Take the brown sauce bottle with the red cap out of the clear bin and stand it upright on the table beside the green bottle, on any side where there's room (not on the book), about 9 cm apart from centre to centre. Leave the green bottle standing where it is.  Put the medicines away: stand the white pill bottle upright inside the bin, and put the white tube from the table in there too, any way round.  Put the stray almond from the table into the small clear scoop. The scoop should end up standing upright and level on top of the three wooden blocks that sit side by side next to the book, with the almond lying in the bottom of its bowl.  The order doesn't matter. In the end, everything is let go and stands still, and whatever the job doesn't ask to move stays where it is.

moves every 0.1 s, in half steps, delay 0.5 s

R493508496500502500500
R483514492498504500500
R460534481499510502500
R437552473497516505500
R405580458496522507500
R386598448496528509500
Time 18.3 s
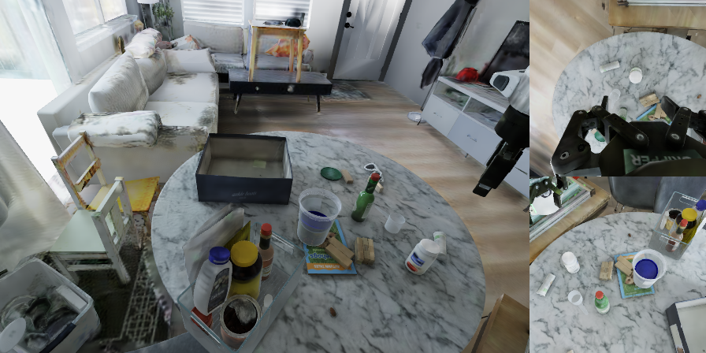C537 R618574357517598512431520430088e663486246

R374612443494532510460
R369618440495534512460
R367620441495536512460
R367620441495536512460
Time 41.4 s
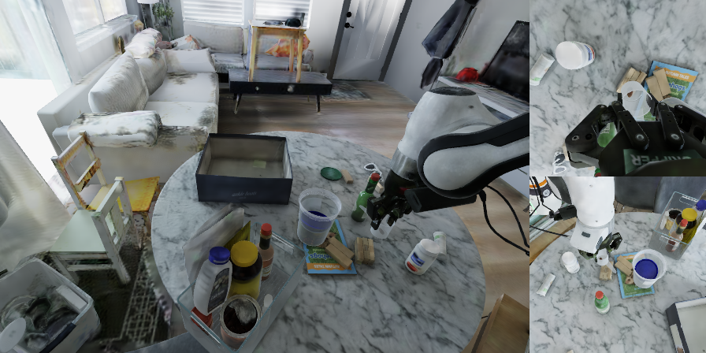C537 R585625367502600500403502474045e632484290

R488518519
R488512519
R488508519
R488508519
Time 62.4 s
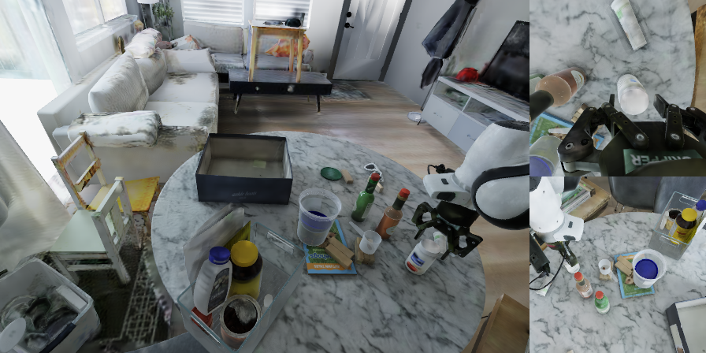C537 R617630359501600499552499415069e642481283

R499500496500498500460
R501500496500498500460
R501500496500498500460
hold
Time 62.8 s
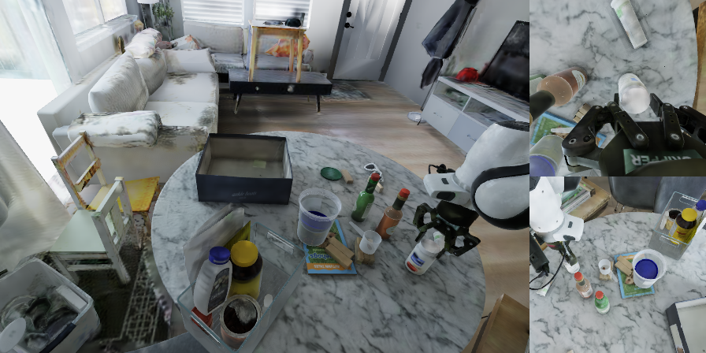C537 R617630359500600500551500414047e642481283

hold
hold
hold
R500488498
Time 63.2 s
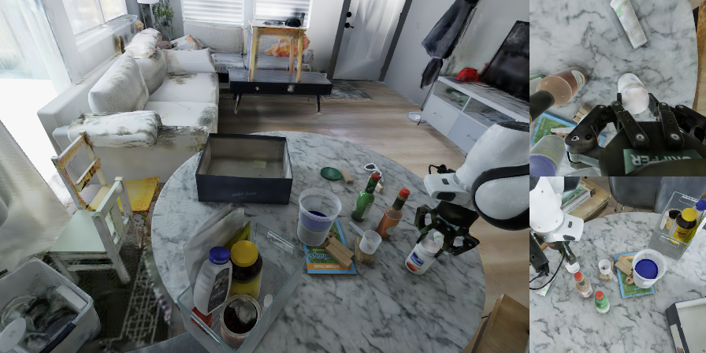C537 R617630359500600500551500414047e642481283

R500478498
R493446498
R487414499
R456378499
R430354499
R391358494501504498490
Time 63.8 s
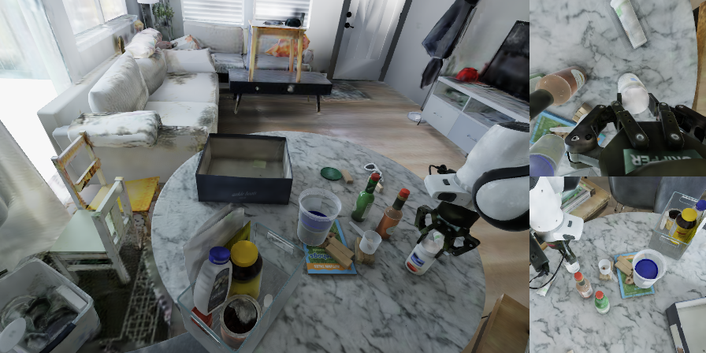C537 R617630358500600500551500414047e643481281

R366372491503506497490
R346400485501508498490
R336424486499508496490
R330440487497508497490
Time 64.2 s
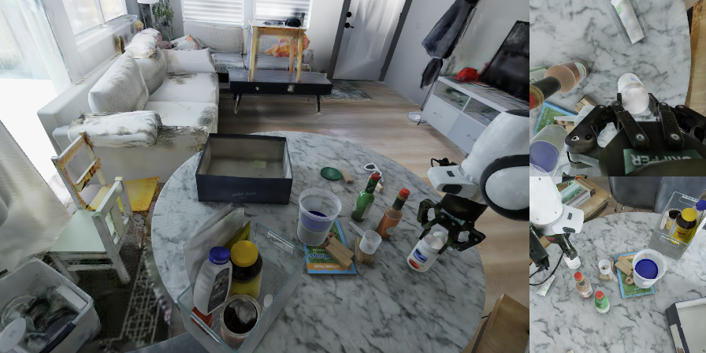C537 R612619357499600499553500415047e646480273

R326450490495508497490
R321456496495510497490
R318460499495510495490
R316462499495510495490
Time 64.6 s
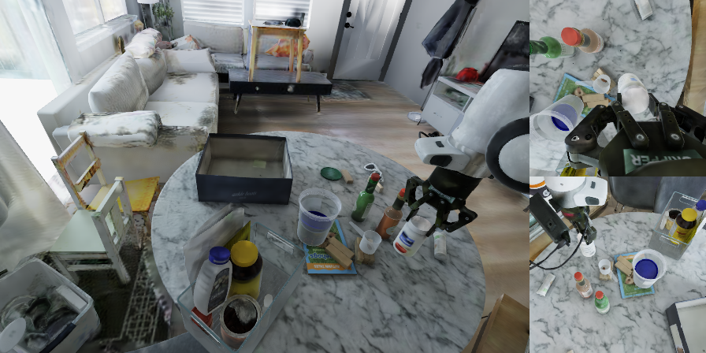C537 R591603353498600502553503415047e648480265

R314462499495510495490
R312464500495508495490
R313466502495508495490
R324478505496508493490
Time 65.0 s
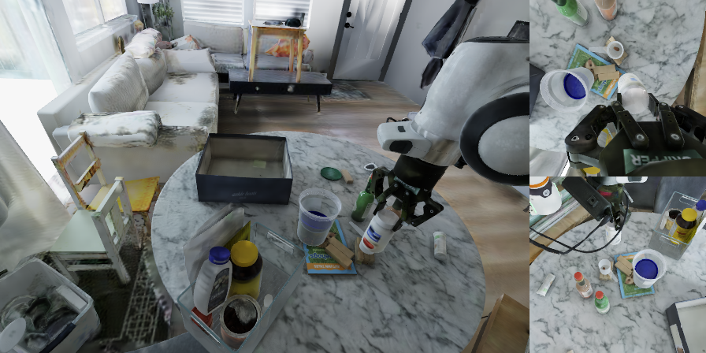C537 R567596349498600503553503415047e643480269

R336490511498508492490
R368514517500508492490
R394532521500508492490
R434538525500508492490
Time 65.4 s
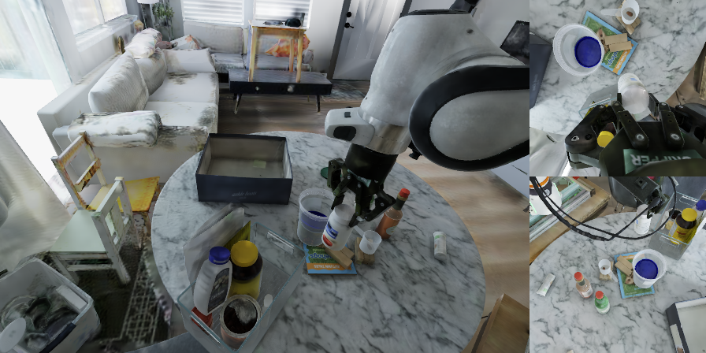C537 R540590345496600501552503415047e632482278

R461536526502508491490
R478520528502508493490
R486506526505508495490
R488496526505506497490
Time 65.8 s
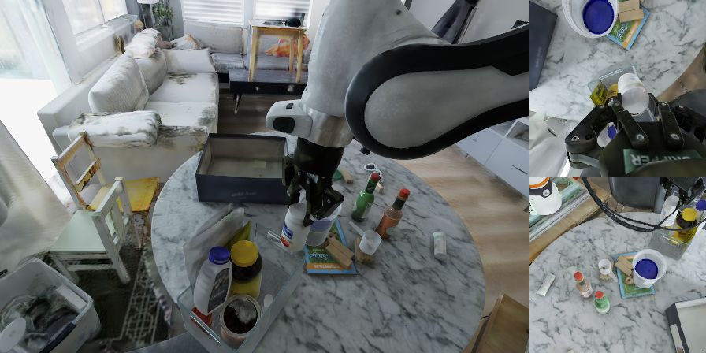C537 R520590342497600499552501414047e622485286

R489492523505506497490
R489492523505506497490
R489494523505506497490
R492496518503506497490
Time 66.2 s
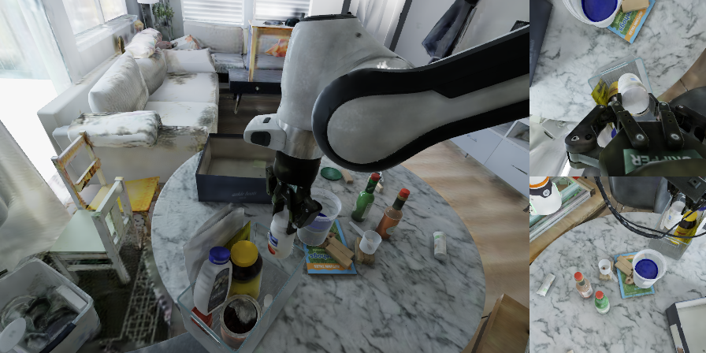C537 R517596342498600498551499414047e617488290

R495500512
R498502507
hold
hold
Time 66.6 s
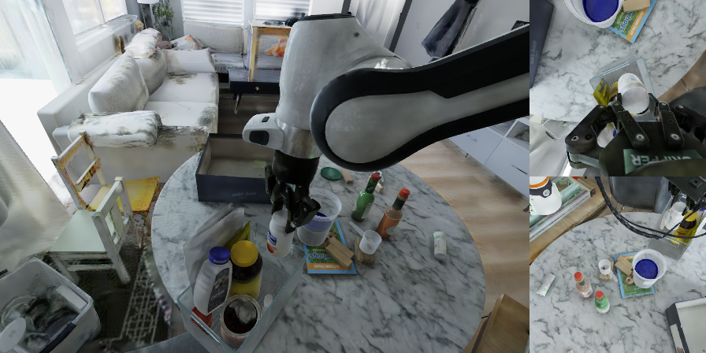C537 R516595344498600499550500413047e616488291

hold
R504498499
R504498499
R504498499
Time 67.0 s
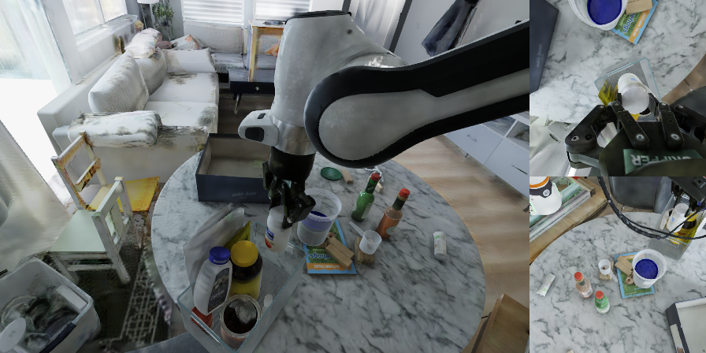C537 R515595346499600500548500412047e615489292

R504498499
R504498499
R504498499
R504498499
R499506502502500501490
R494516508
R491542513504500501490
R485568514
R479592516
R477604514
R475608515
R474606513
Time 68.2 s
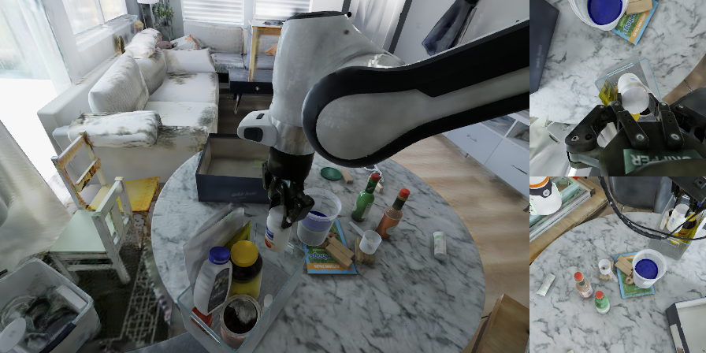C537 R515596346500600500548500412047e614490293

R474600513
R472596511
R474580511
R473566509
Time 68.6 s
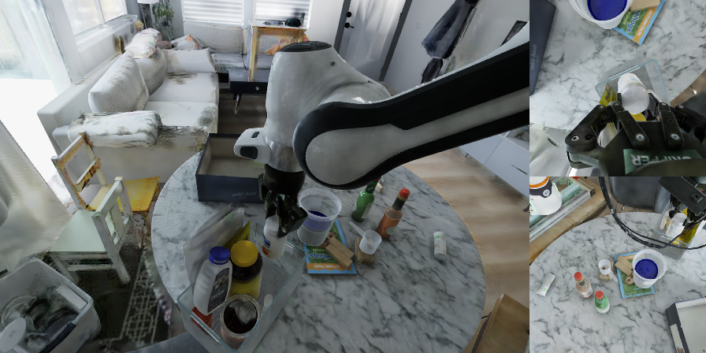C537 R513608348501600501548500412047e610493297

R477550506501500504490
R482540502499500502490
R484526502
R484518504
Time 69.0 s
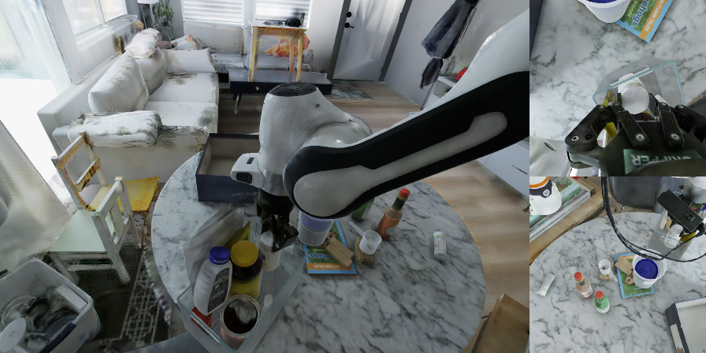C537 R512621349501600500548500412047e605498301

R484512504
R484508504
R484508504
R486508503
